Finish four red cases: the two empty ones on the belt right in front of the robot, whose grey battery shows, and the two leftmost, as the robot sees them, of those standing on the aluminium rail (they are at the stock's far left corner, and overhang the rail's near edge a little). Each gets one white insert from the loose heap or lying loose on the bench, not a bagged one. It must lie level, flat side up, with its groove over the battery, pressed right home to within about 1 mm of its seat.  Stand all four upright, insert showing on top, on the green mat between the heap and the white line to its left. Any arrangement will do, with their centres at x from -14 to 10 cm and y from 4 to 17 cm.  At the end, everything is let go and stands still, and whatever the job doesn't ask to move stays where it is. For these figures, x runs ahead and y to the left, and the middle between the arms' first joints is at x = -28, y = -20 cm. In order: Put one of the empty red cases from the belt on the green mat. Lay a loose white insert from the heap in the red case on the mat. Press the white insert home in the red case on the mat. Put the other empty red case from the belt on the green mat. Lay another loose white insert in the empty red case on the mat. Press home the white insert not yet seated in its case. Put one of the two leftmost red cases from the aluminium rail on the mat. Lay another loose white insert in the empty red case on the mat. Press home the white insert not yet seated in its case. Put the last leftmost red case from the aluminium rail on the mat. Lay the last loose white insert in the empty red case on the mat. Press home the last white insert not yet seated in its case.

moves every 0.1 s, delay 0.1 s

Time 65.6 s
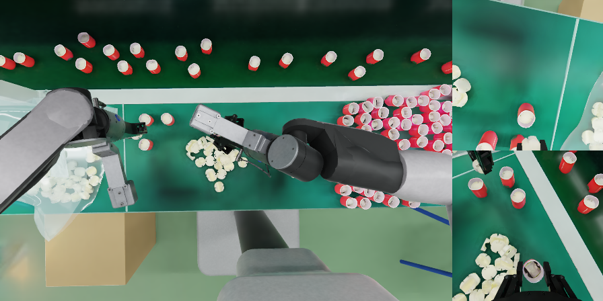C591 R497665259450584522542501591028e609614231 L447666258500600500402500482025e411563199

R432499482501485499490e440477525 L475499509500506500504
R443501485500487500490e449474520 L489499505e499505497
R456502491502490499490 L496499503500500500490e499505497
R476510496501495499490
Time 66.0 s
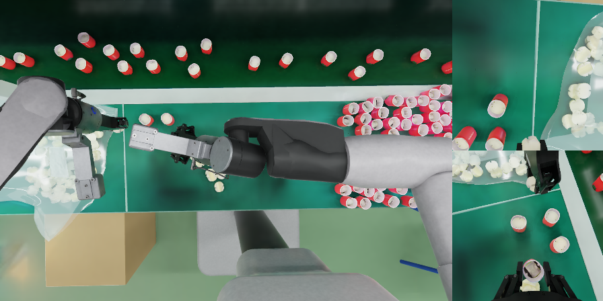C591 R472665252447584512523501597028e588607239 L439666261500600500400500491025e410565197

R487514496 L499499501500499500504
R498520500e495496502
R499522498e497498501 L499499501501500500490
R502519500
